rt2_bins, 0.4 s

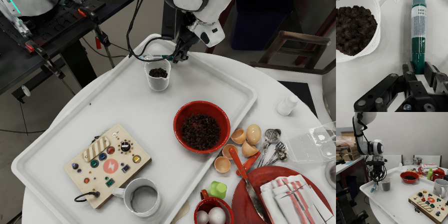R 445 199 33, -30 -20 -93, -61 79 3, 19. Camera 782 -222 659, -31 34 -89, 75 66 -1

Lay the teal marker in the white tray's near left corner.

0 128 128 128 128 128 127 254
